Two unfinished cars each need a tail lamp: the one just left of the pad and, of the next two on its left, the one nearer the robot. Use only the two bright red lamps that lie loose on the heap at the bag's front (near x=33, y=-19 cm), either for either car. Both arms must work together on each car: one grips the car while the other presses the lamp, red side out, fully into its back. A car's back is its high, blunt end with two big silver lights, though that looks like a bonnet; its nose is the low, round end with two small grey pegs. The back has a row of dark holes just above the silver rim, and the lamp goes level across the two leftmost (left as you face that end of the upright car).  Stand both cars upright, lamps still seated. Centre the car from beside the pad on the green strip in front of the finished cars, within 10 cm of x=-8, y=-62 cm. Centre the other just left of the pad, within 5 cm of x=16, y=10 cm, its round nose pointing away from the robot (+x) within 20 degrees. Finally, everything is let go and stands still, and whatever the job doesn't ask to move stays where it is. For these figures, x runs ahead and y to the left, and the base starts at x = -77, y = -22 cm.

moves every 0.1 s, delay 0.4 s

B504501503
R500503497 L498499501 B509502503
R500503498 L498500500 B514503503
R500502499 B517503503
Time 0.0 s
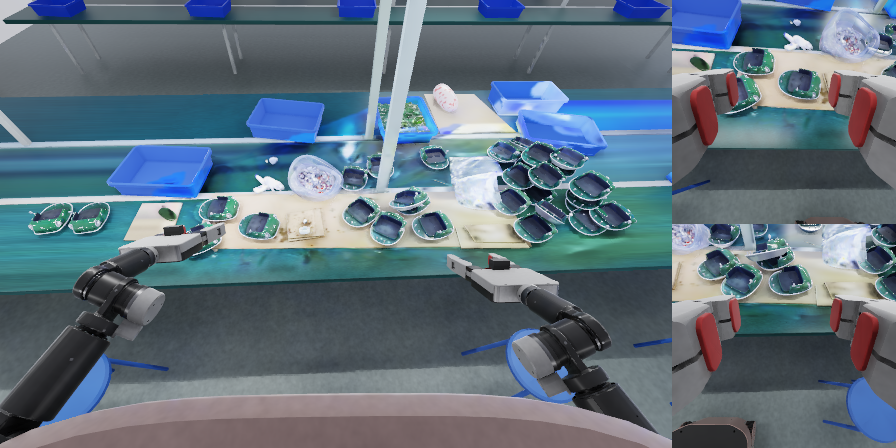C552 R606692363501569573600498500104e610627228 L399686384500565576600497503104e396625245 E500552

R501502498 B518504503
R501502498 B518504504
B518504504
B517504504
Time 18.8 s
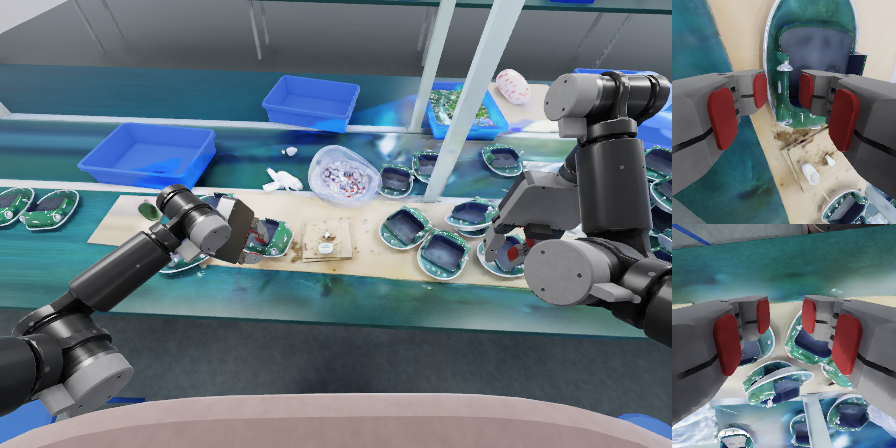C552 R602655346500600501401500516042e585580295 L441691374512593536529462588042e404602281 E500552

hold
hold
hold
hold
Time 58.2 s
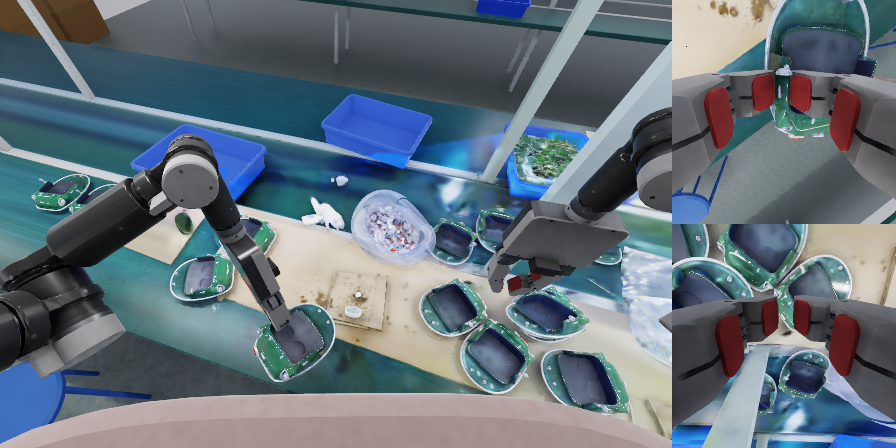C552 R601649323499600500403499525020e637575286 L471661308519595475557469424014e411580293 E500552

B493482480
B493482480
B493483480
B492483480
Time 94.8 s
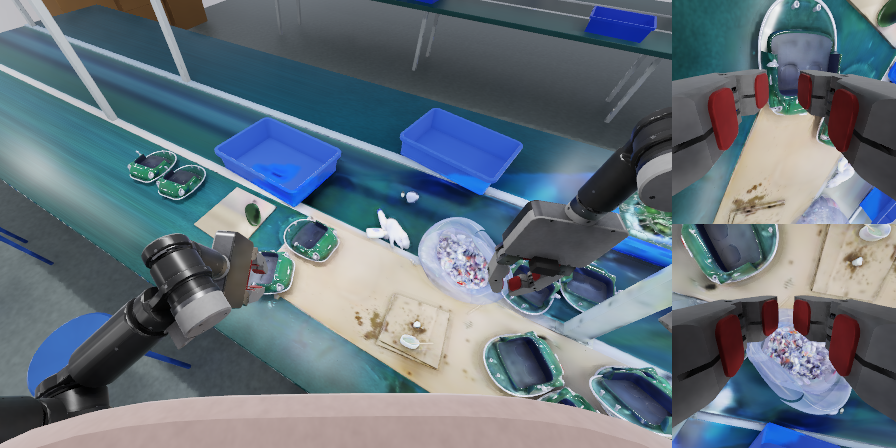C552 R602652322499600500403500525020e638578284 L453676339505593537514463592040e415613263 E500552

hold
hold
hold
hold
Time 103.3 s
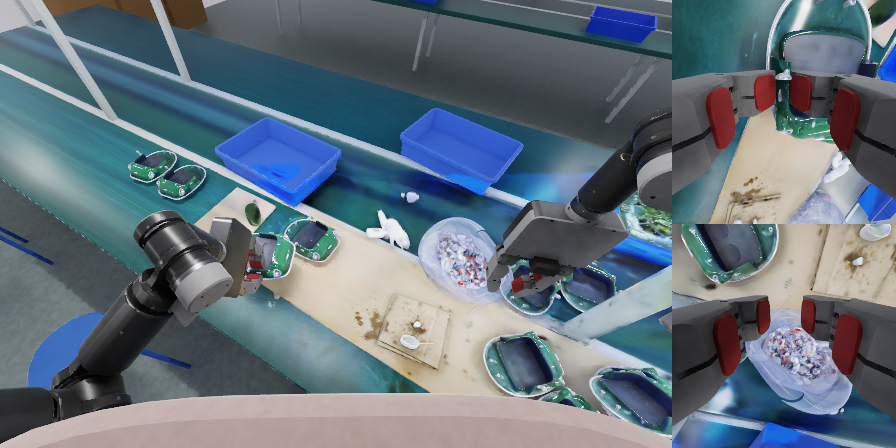C552 R602652322500600500403500525039e638578284 L455669345507594535517465592014e421607269 E500552

L529476513495501489500e500471521
L518481508497501493500e500481513
L506493503e501492505
L501498501
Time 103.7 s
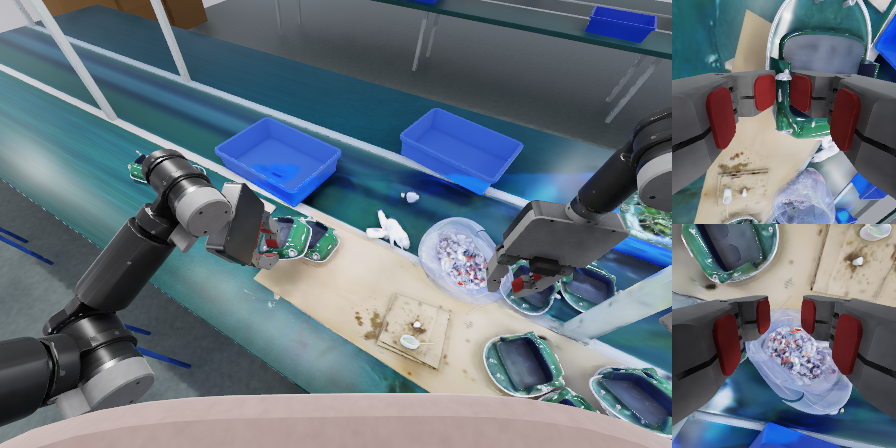C552 R602652322500600500403500525039e638578284 L467661356522594525517471594014e421595281 E500552

hold
hold
hold
hold
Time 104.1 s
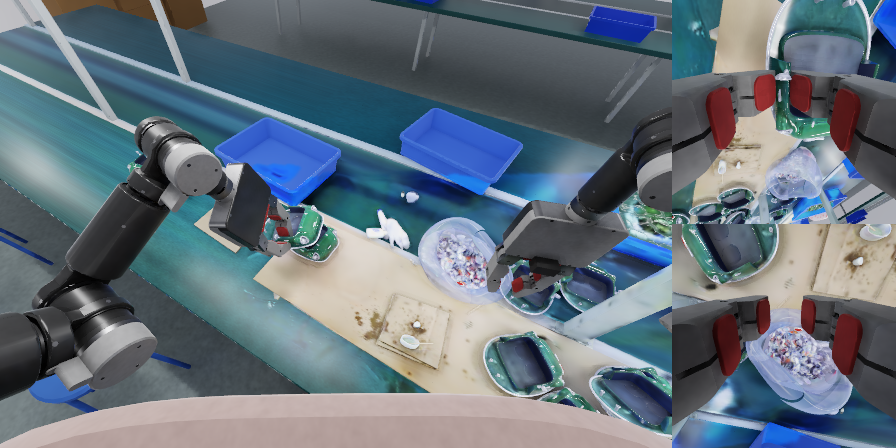C552 R602652322500600500403500525039e638578284 L472657358528593522516472595014e421589286 E500552

R499501503e499501500
R495505511501502501500e495504501
R491510521502505503500e490507502
R490515528502506503500e485510504
R491521532501507503500e480511505
R494526532501507502500e478511505
R498530528500507500500e476511505
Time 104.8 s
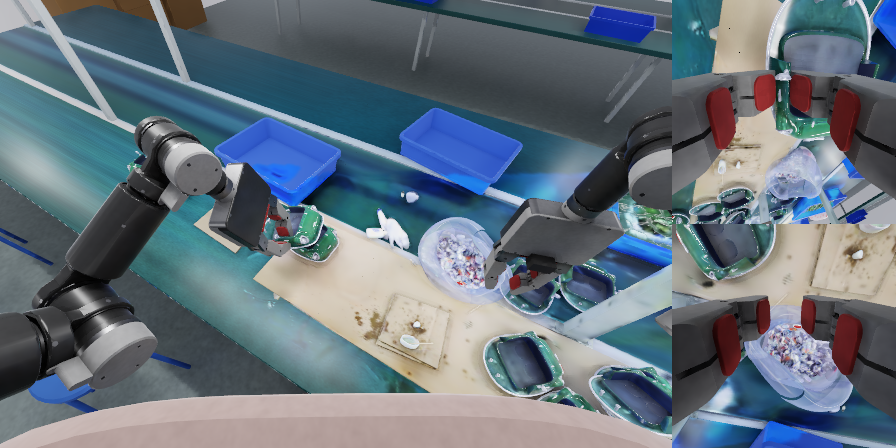C552 R601654327498600502404497529039e635579285 L472657358528593522516472595014e421589286 E500552

R499532523500505499500e475511504
R502533515499504498500e476510503
R502531509498502498500e477508502
R503528504498501498500e480506502
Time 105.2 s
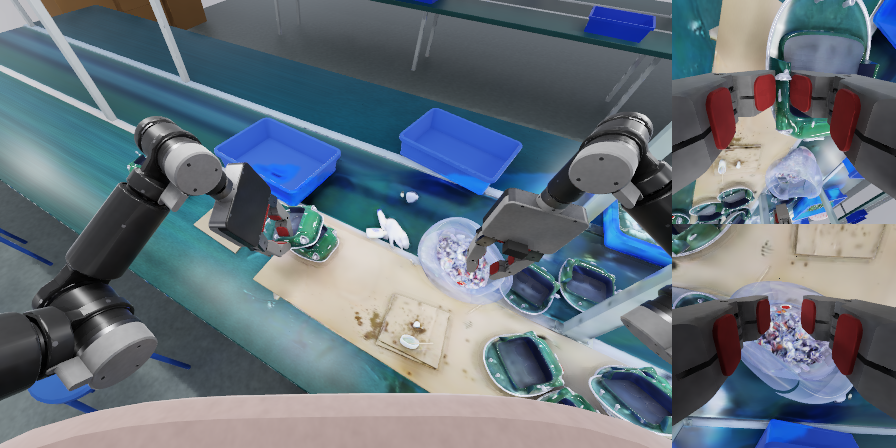C552 R599664342496600504408494539039e627584287 L472657358528593522516472595014e421589286 E500552

R502522500498501498500e485505501
R501514499e490502501
R500505498e496500501
hold
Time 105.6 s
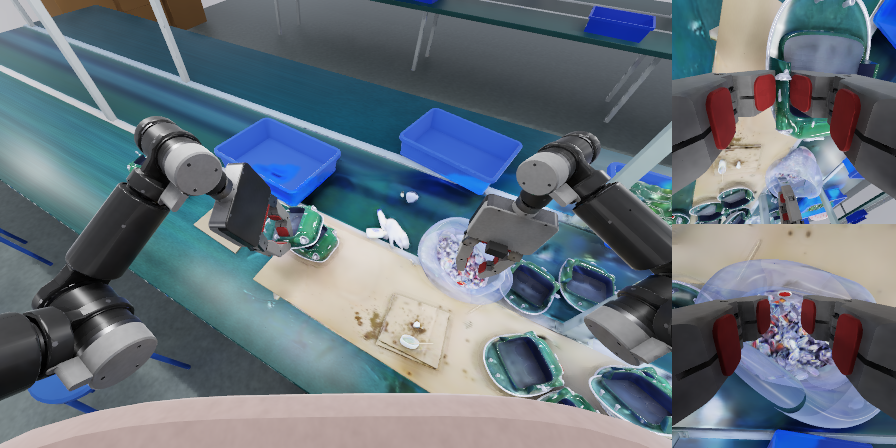C552 R600677347499600503409498542039e618587288 L472657358528593522516472595014e421589286 E500552

hold
hold
hold
R499504501499499500500
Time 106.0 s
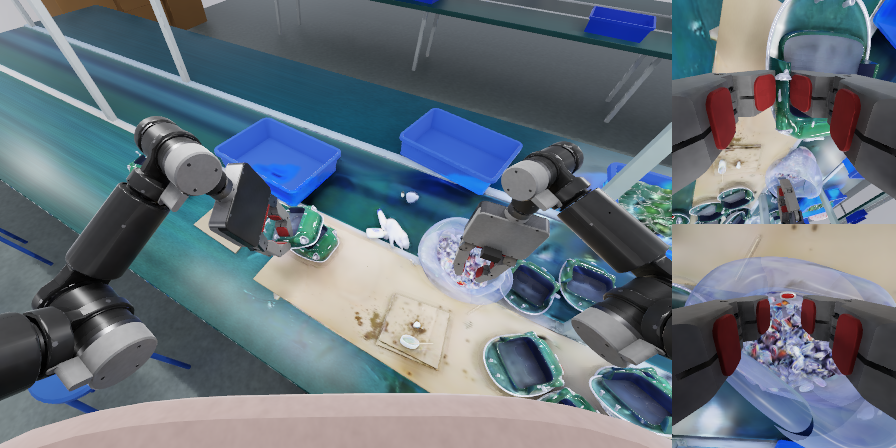C552 R600681347500600502410499543039e615589288 L472657358528593522516472595014e421589286 E500552

R499508501
R499505501
R499505501
R498507502500499499500
R499505501
R499505500
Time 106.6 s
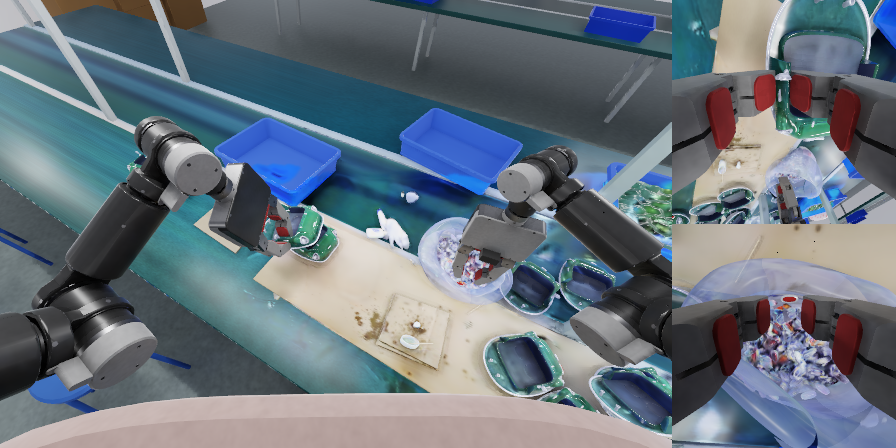C552 R600684347500600501409500542039e614588288 L472657358528593522516472595014e421589286 E500552

R500505499
R500505499
R500505499
R500503499
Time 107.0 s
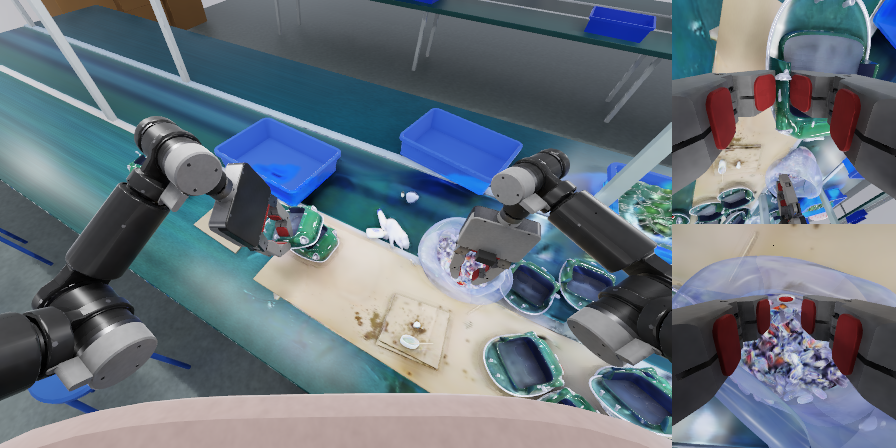C552 R599686347501600501409500542039e613589288 L472657358528593522516472595014e421589286 E500552

R500503500
R500504500
R500503500
R500503500
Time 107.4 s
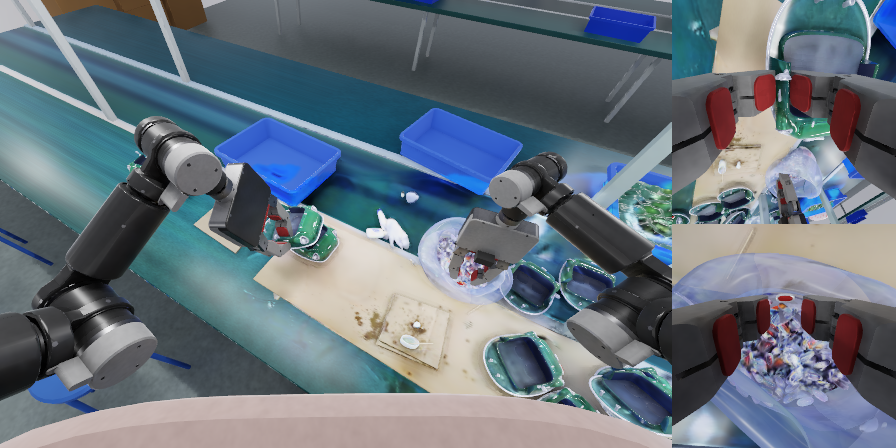C552 R599688348501600501409500542039e613589288 L472657358528593522516472595014e421589286 E500552

R500503499
R500502499
R500502500
R500502501
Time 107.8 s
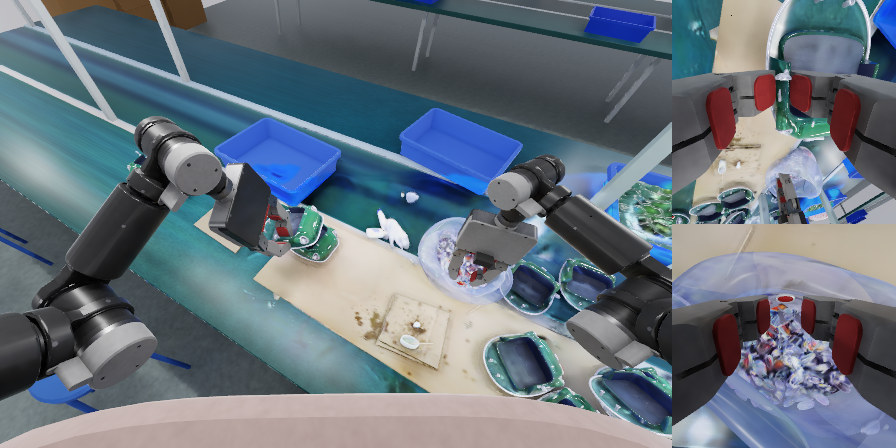C552 R599689348501600501409500542039e613589288 L472657358528593522516472595014e421589286 E500552

R500502500
R500502500
R500502500
R500502500
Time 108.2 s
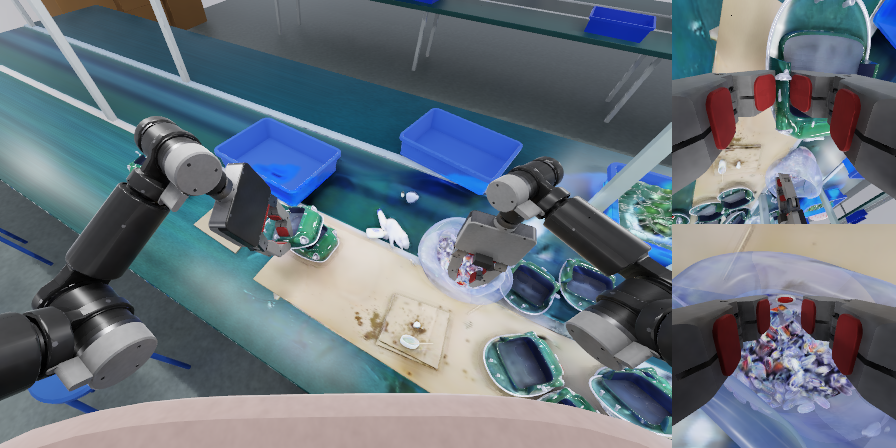C552 R599690347501600501409500542039e613589288 L472657358528593522516472595014e421589286 E500552

R500502500
R500502500
R500502500
R500502499
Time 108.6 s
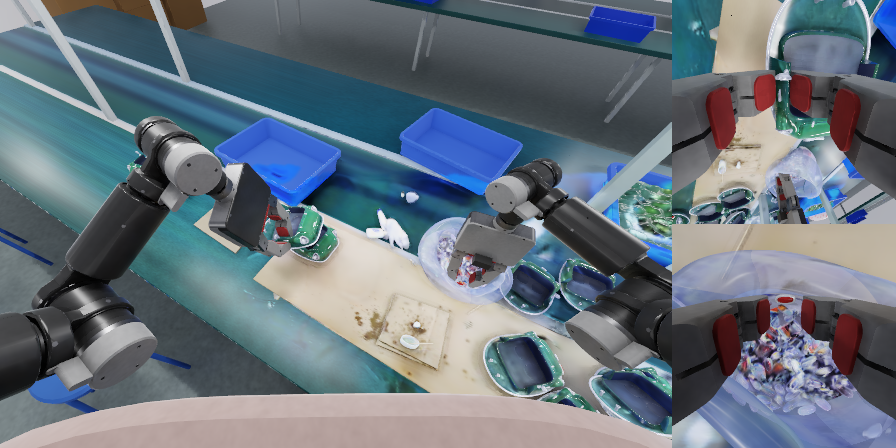C552 R599691348501600501409500542039e613589288 L472657358528593522516472595014e421589286 E500552

hold
hold
hold
hold
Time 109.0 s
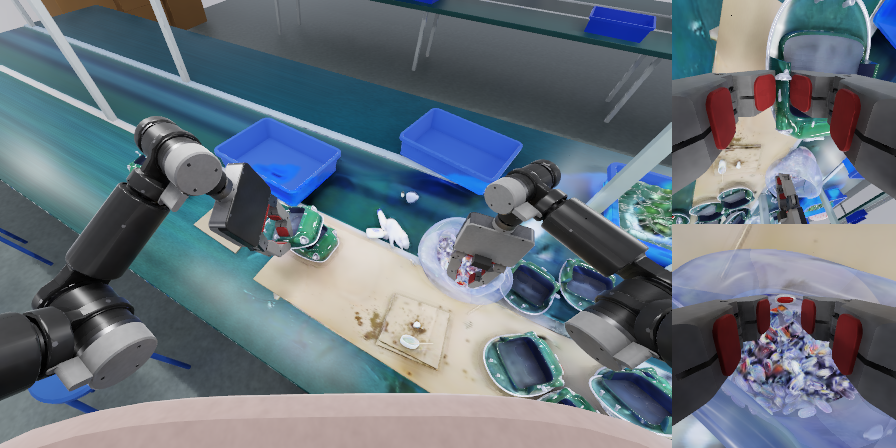C552 R599692347501600501409500542039e612590288 L472657358528593522516472595014e421589286 E500552

R500498502
R499496505
R500498502
R500500500
R501502499
R502502499
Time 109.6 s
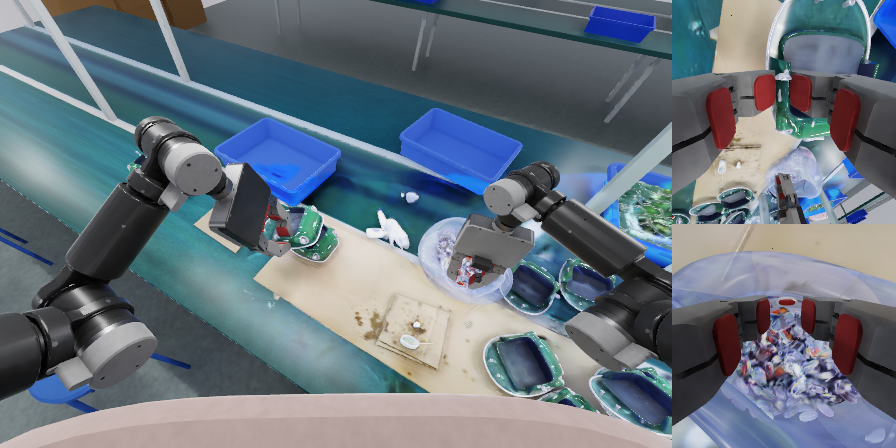C552 R600692348501600501409501542039e612590288 L472657358528593522516472595014e421589286 E500552

R501502500
R500502500
R499502500
hold
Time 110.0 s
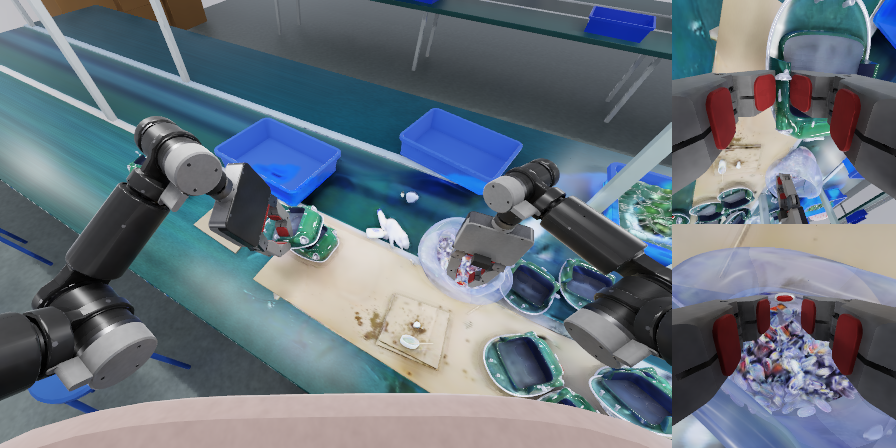C552 R600692348501600501409501541039e612589289 L472657358528593522516472595014e421589286 E500552

hold
hold
hold
hold
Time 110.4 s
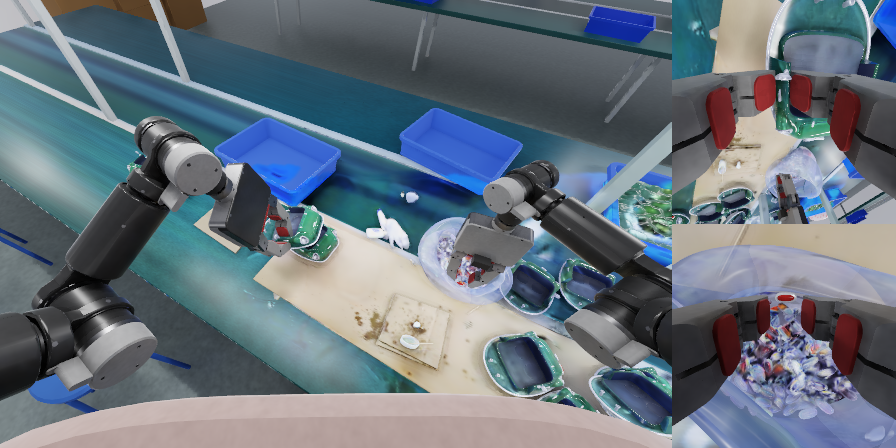C552 R600693348501600501409500542039e612589288 L472657358528593522516472595014e421589286 E500552

R499502499
R499504498
R500504498500500500494
R500503499500500500494
R500503500
R500503500
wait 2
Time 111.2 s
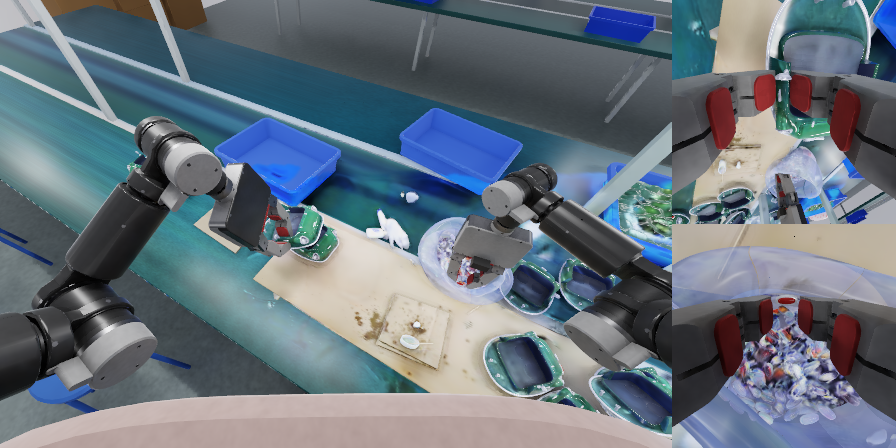C552 R600694348501600501409500542033e612590288 L472657358528593522516472595014e421589286 E500552

R500501500
hold
R500500500500500500488
R500500500500500500488
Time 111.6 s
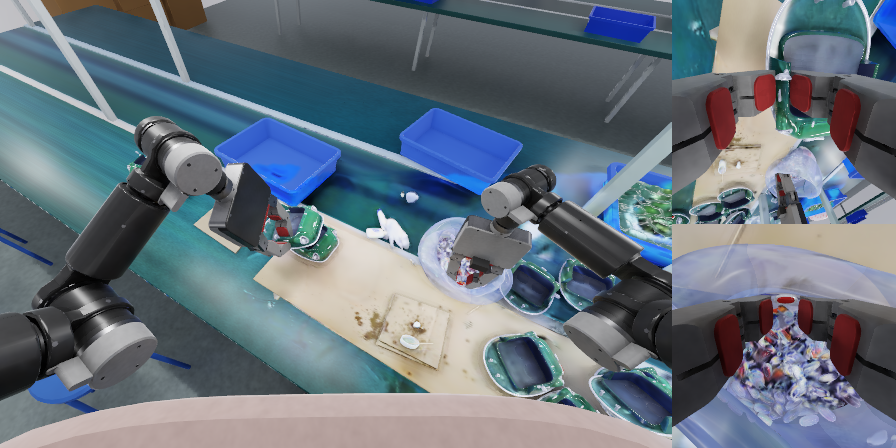C552 R600695348501600501409500542033e612590288 L472657358528593522516472595014e421589286 E500552

hold
hold
hold
hold
hold
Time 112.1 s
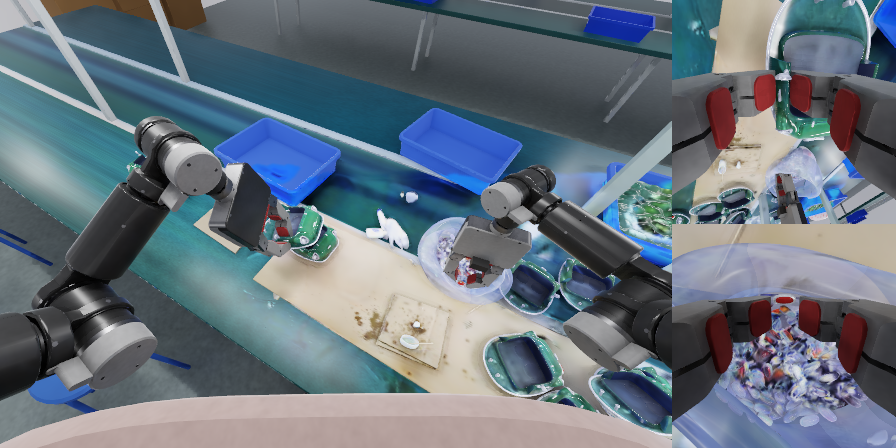C552 R600695348501600502409500542020e612590288 L472657358528593522516472595014e421589286 E500552

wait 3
R500500500
R500501500
hold
hold
R500498500
R500495501
R502492502
R502490503
R501489503
R501488502
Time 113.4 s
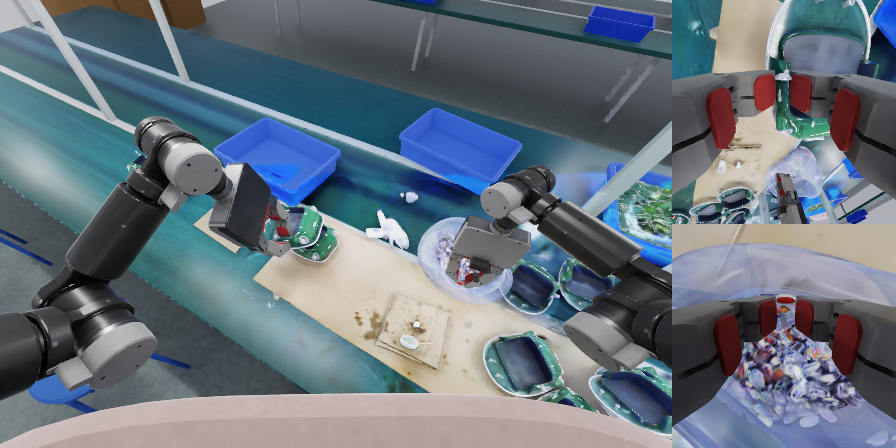C552 R599695348501600501409500541021e612589288 L472657358528593522516472595014e421589286 E500552

R501486501
R500486501
R500488501
R499488500
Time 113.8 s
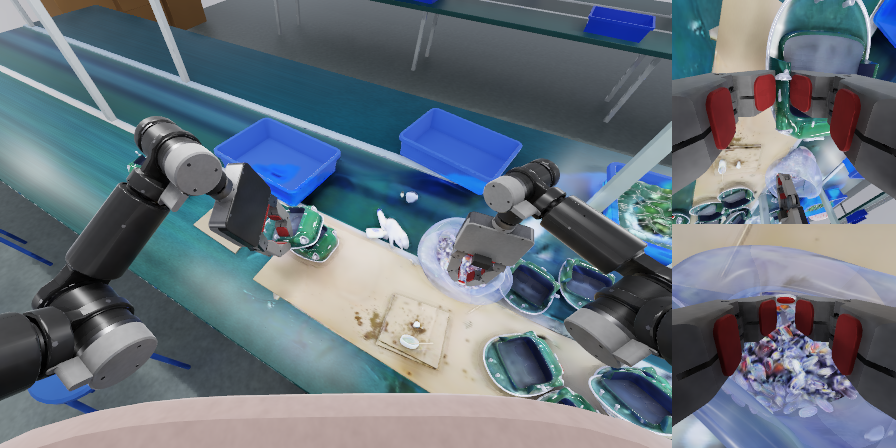C552 R600691348501600501409500541021e612588289 L472657358528593522516472595014e421589286 E500552

R499487499
R499487498
R499489499
R498489498
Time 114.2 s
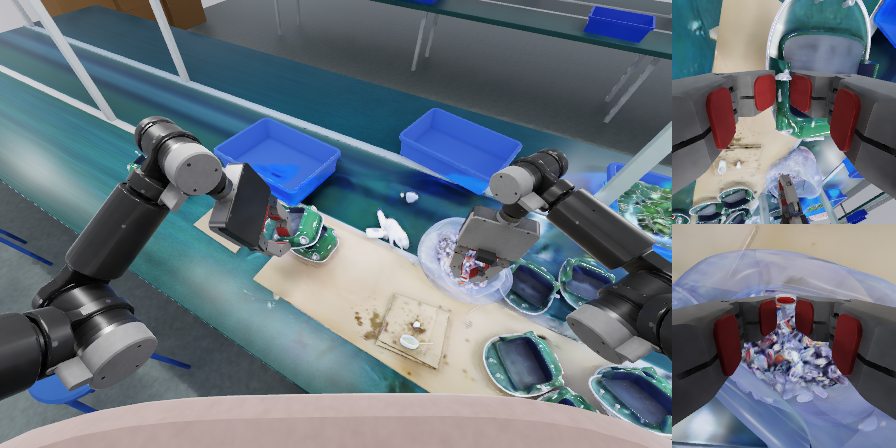C552 R600685348501600501409501541021e613587289 L472657358528593522516472595014e421589286 E500552

R498488497
R497487496
R497487496
R497488496
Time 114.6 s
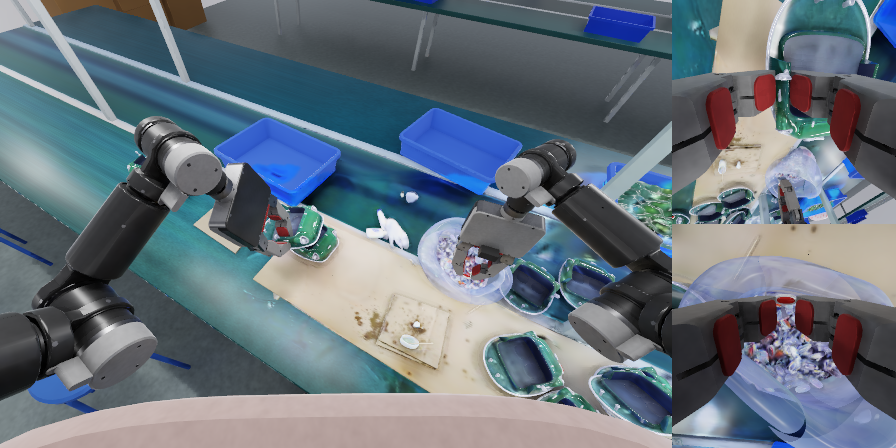C552 R599680347501600501409500541021e613587289 L472657358528593522516472595014e421589286 E500552

R497488496
R498488496
R498489497
R497489497
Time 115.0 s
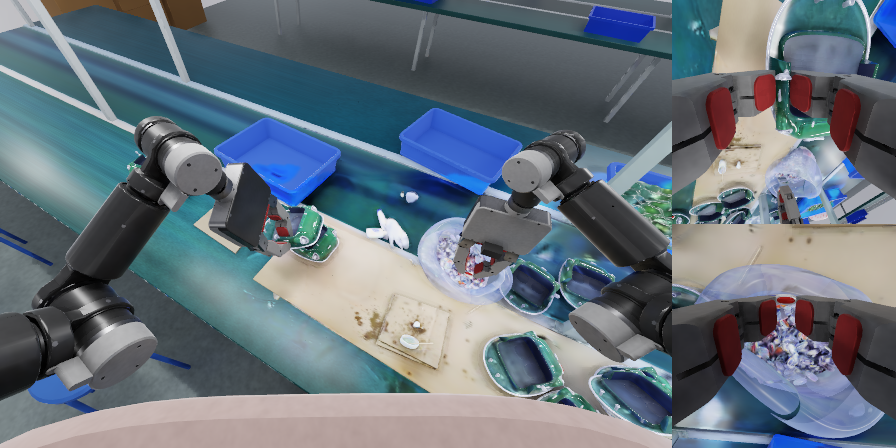C552 R598674345501600501409500541021e614587289 L472657358528593522516472595014e421589286 E500552

R496488496
R496489496
R497491497
R498492497
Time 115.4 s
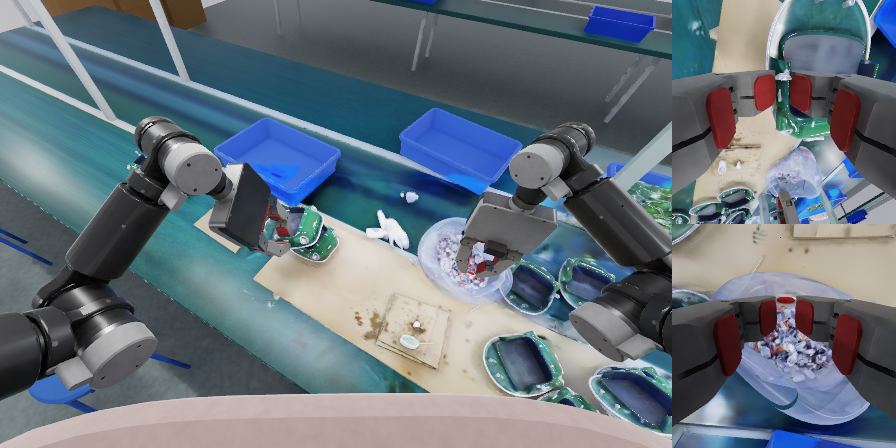C552 R597669343501600501409501541021e614587289 L472657358528593522516472595014e421589286 E500552

R499495498
hold
hold
hold
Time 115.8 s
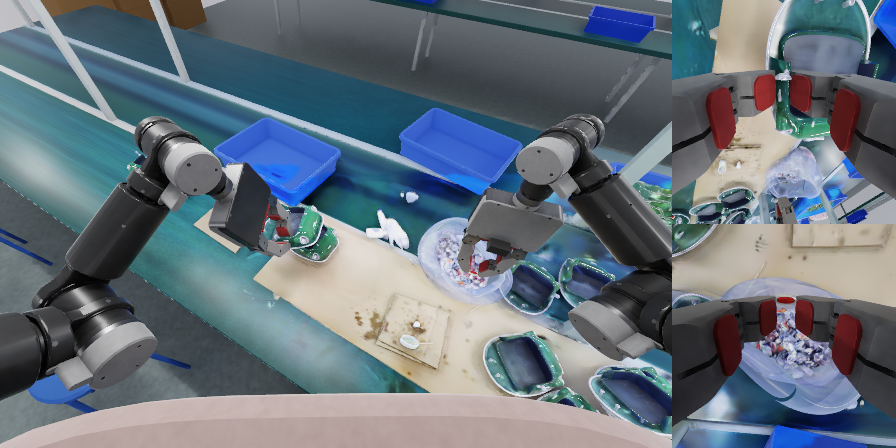C552 R596665341501600501409501541021e614587289 L472657358528593522516472595014e421589286 E500552

R498501501500499501500e501500500
R492504504501496502500e501502498
R484506507503491504500e501505496
R477509509504487506500e502509494
R470511511506484508500e502510493
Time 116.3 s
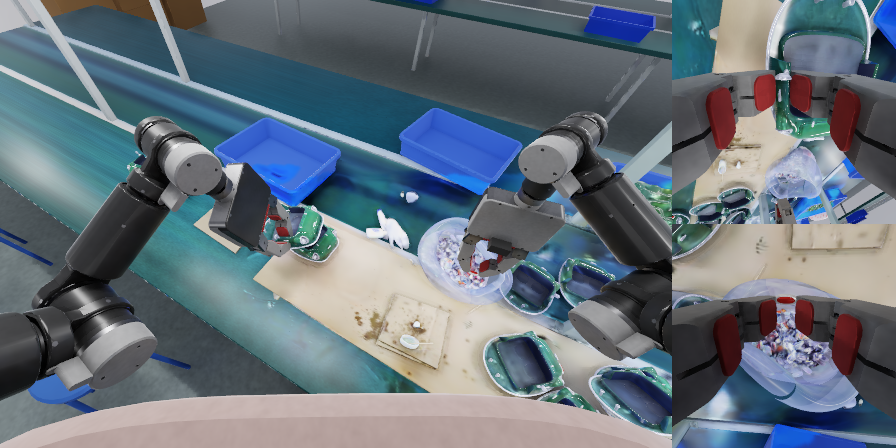C552 R595665341501600501409500541021e614587289 L472657358528593522516472595014e421589286 E500552

R464511512508481509500e503512491
R457509513509479509500e503512491
R453507511510478510500e503513490
R450504510512476511500e503515487
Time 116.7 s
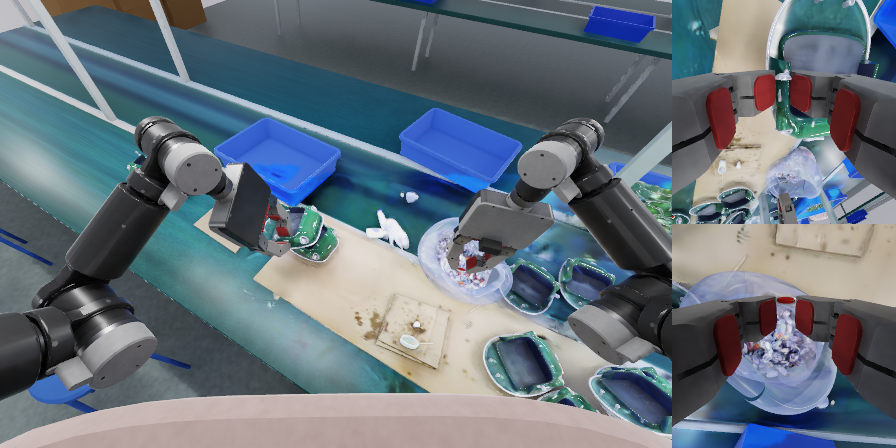C552 R585668346491599507403489522021e614590287 L472657358528593522516472595014e421589286 E500552

R447501510514475511500e503515486
R445496507516476511500e504515485
R444490505518477511500e505516484
R447486502518478510500e504515484
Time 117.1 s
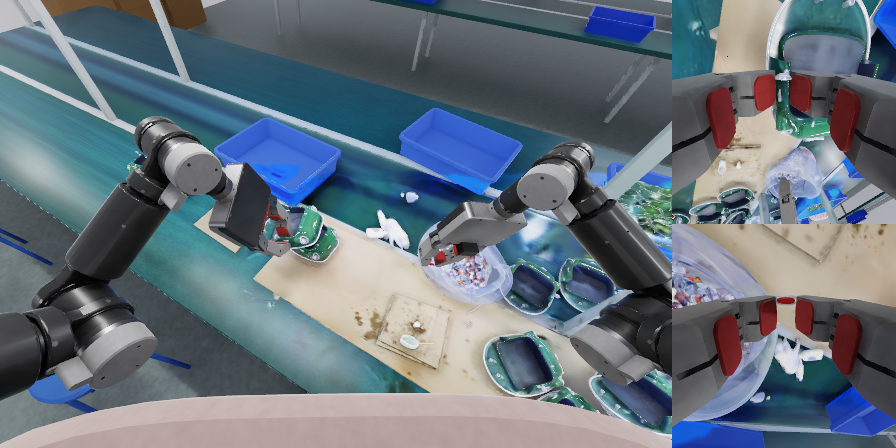C552 R565670352471594517405474485021e616595283 L472657358528593522516472595014e421589286 E500552

R448482500519479510500e503514484
R450477499520481510500e504514482
R456474498521483510500e504512483
R460471496521485509500e504511483
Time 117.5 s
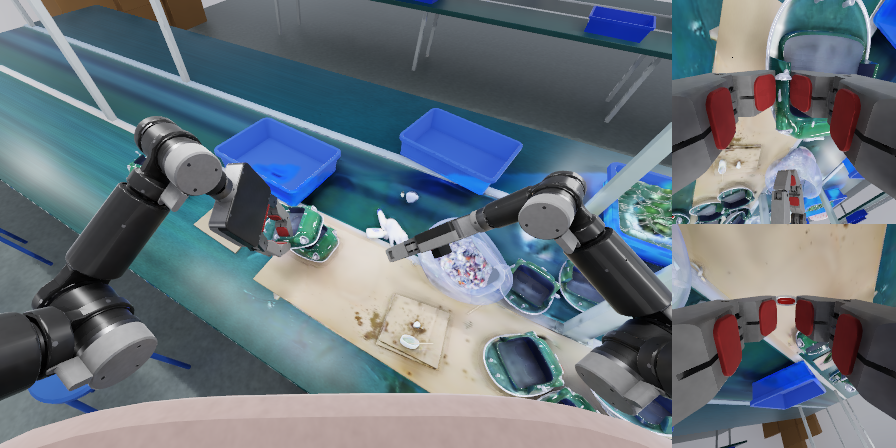C552 R540666355448582526423469444021e617602276 L472657358528593522516472595014e421589286 E500552

R466470496519488508500e503509485
R472471496517490507500e502508487
R478473496516492506500e502507488
R483476496514494506500e503506488
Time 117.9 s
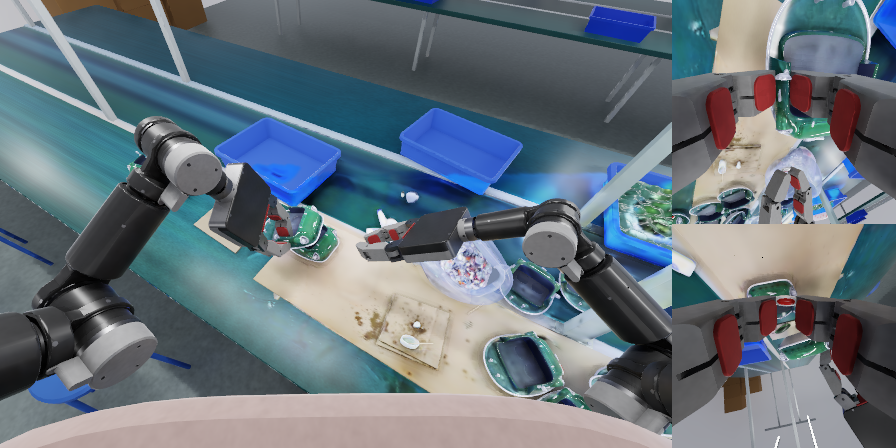C552 R520654354429563533446482418021e619607269 L472657358528593522516472595014e421589286 E500552

R487481497510496504500e502504491
R491486498507497502500e501503494
R495491498505498502500e501502496
R499497499e501501497
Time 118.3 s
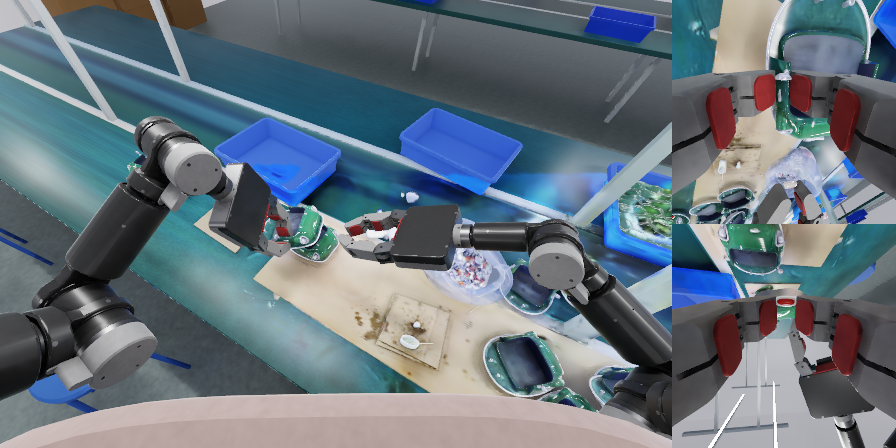C552 R509641353419546537458499409021e620610264 L472657358528593522516472595014e421589286 E500552

hold
hold
hold
hold
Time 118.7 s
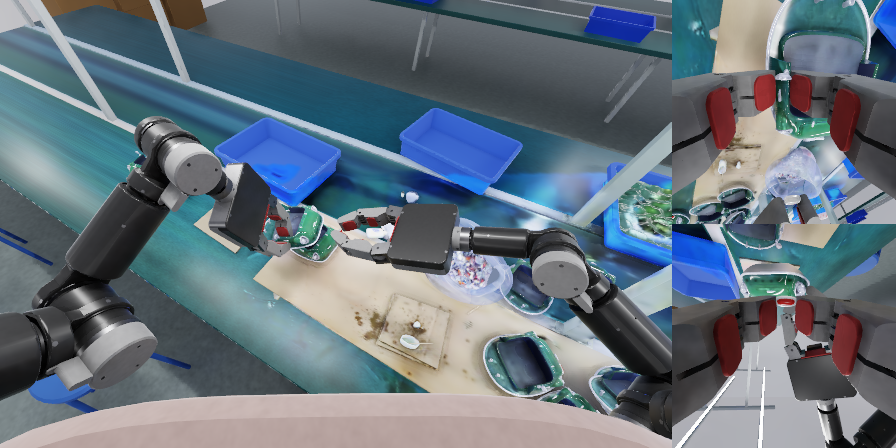C552 R506637352417541538461505408021e620611262 L472657358528593522516472595014e421589286 E500552

R498501504
R495503508499500501500
R497503505
R497502504500499501500
R495504505
R497503504
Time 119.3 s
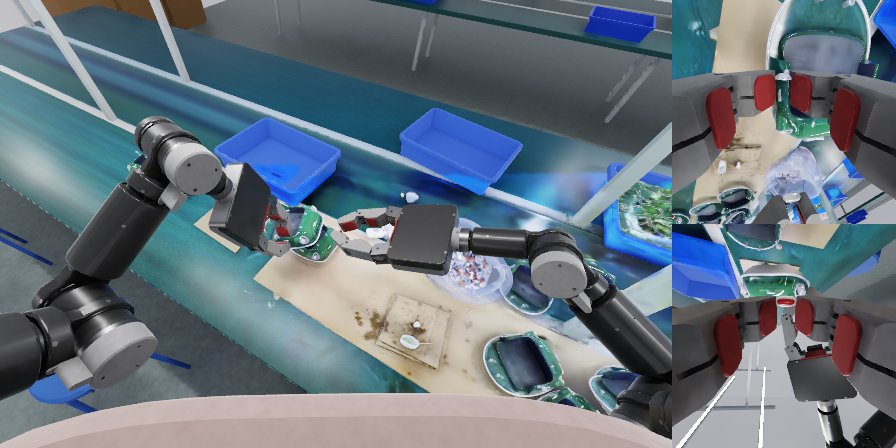C552 R506639353417541537461504408021e620611263 L472657358528593522516472595014e421589286 E500552

R496502502
R495504502
R495504501
R496504501
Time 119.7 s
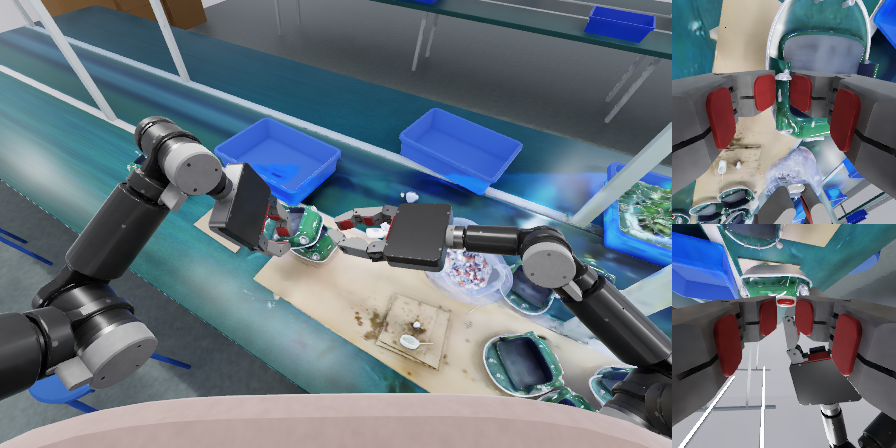C552 R504640355416540537462503408021e619610264 L472657358528593522516472595014e421589286 E500552

R496503502
R497503502
R497502502
R497502501
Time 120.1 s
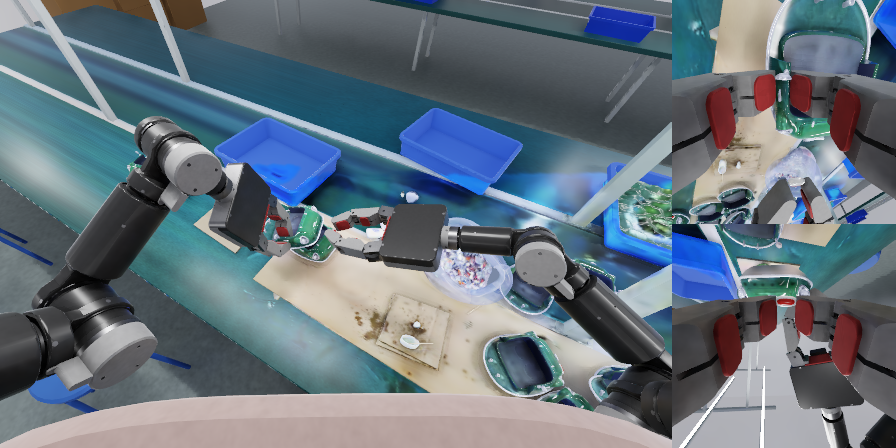C552 R502642355416540536462503408021e617611265 L472657358528593522516472595014e421589286 E500552

R497502501
R497502501
R498502501
R498502500
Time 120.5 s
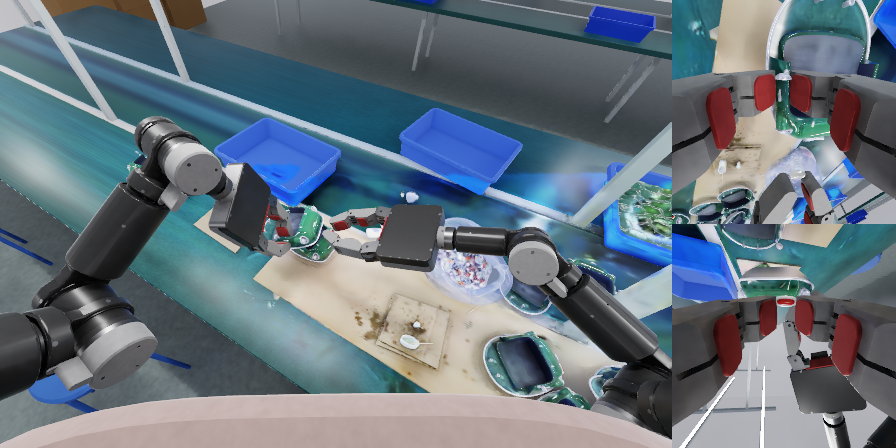C552 R501643356416540536462503408021e616611266 L472657358528593522516472595014e421589286 E500552

R498501500
R499501501
R499501501
R498501501
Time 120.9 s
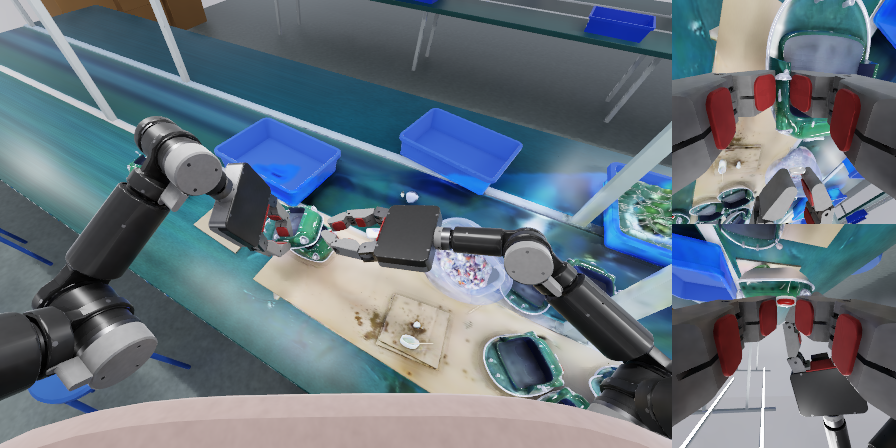C552 R500644356416540536462503408021e615611266 L472657358528593522516472595014e421589286 E500552

R498501501
R498501500
R498501500
R498501501
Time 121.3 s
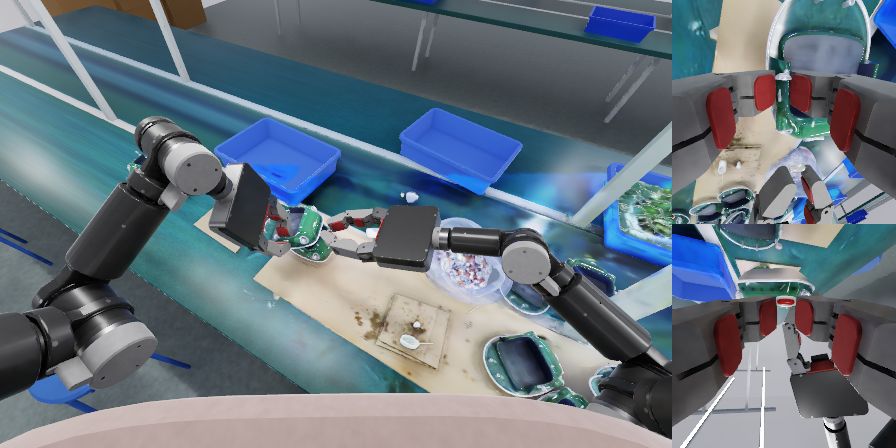C552 R499644357416540536462503408021e615611266 L472657358528593522516472595014e421589286 E500552

R499501501
R498501501
hold
hold
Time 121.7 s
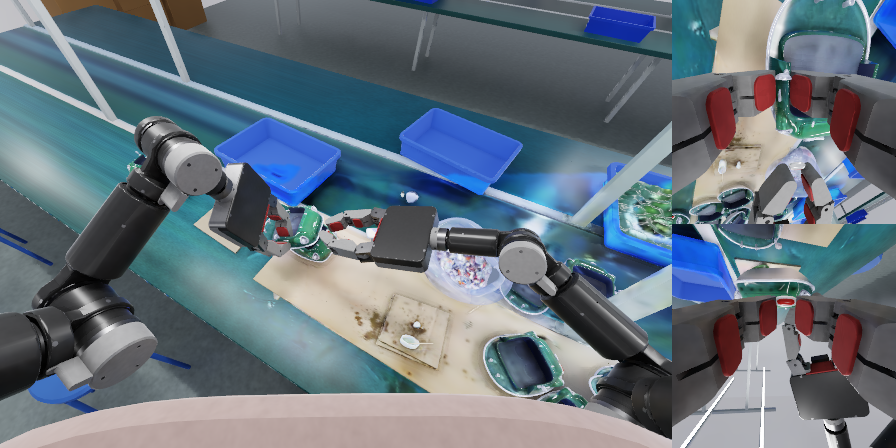C552 R499645357416540536462503408021e614611266 L472657358528593522516472595014e421589286 E500552

hold
hold
hold
R499503499
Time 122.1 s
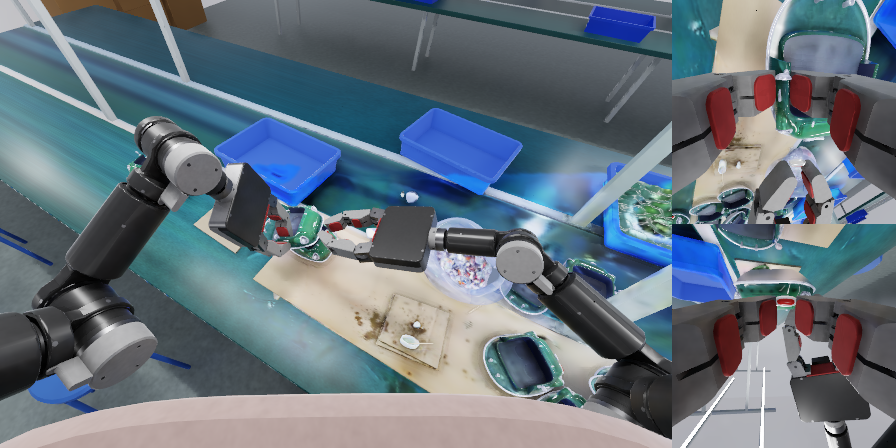C552 R498645357416540536462503408021e613611266 L472657358528593522516472595014e421589286 E500552

R498506499500500501500
R498507499
R498506500
R497504502
R496503503500500501500
R494503503
R493503503
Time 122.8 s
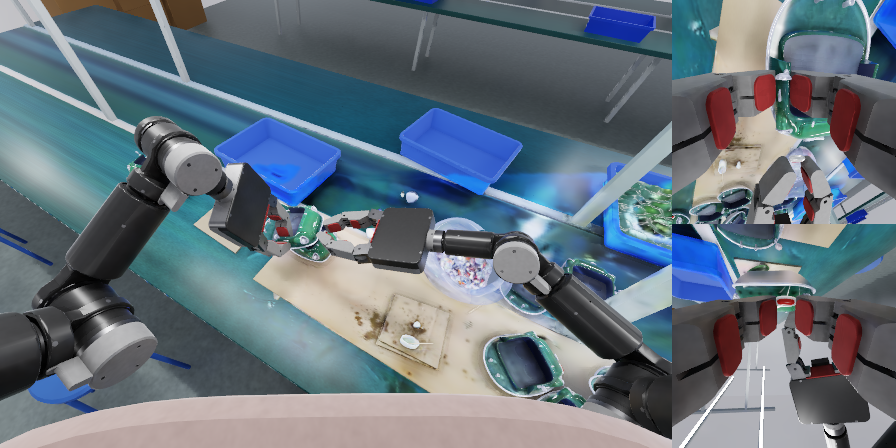C552 R497647358416539537462504408021e613611267 L472657358528593522516472595014e421589286 E500552

R494502503
R494502502
R495502502
R495502502
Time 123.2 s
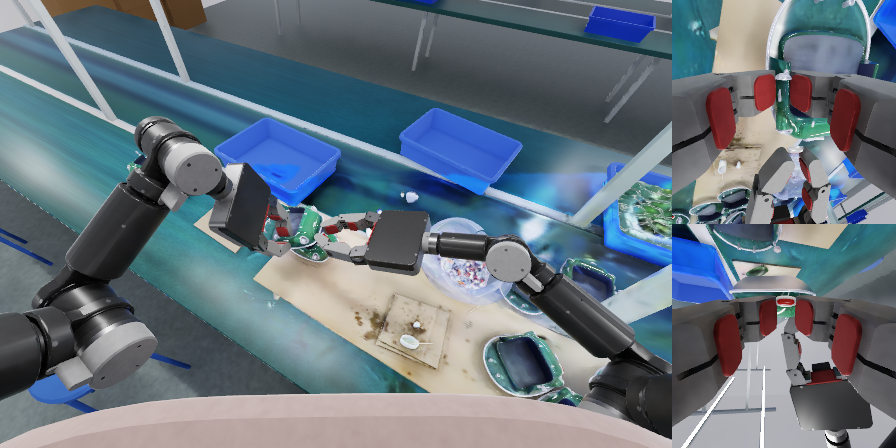C552 R495649358415538537462503408021e611611267 L472657358528593522516472595014e421589286 E500552

R495502502
R496502502
R496502502
R494502502
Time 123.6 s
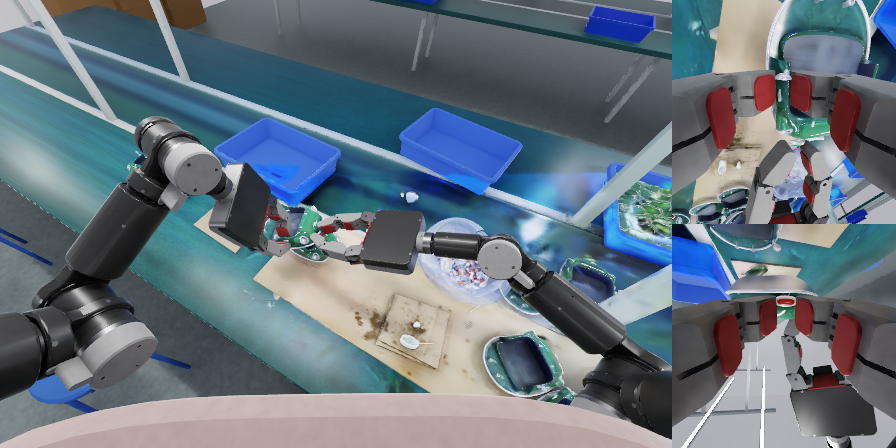C552 R493651359415538537461503408021e609610268 L472657358528593522516472595014e421589286 E500552

R496501501
R498500501
R500500500
hold
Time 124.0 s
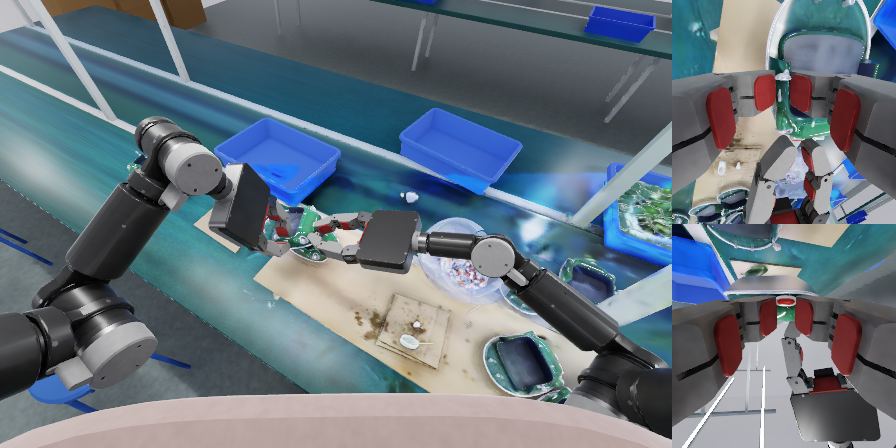C552 R491652360415539537461503408021e608610269 L471657358528594522516473595014e421589286 E500552

R504500498
R507498497
R507498498
R506499498
